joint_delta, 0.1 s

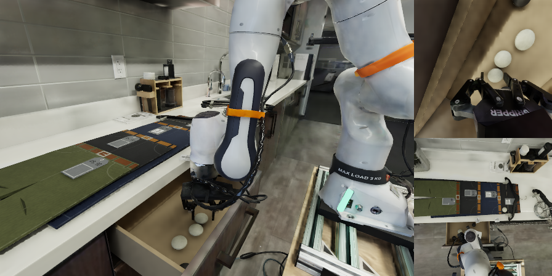R joints 38 31 -3 -146 12 178 78, 358 223 41, 0 0 -100, 83 56 0, 60. Camera 80 649 523, 50 -78 -37, -83 -55 3

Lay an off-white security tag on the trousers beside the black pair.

R499511502511505501509499
